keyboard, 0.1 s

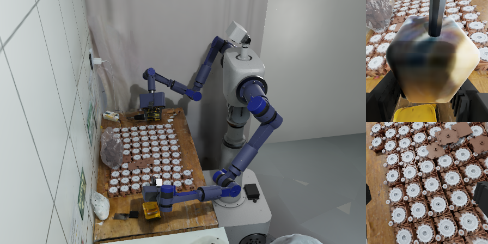R -177 1074 1612, 6 74 -67, -98 19 12, 81. L -130 1153 1129, -22 45 87, 97 16 16, 31. Camera 1291, 0 56 83, 100 0 0

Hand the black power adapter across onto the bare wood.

L> s1 x31
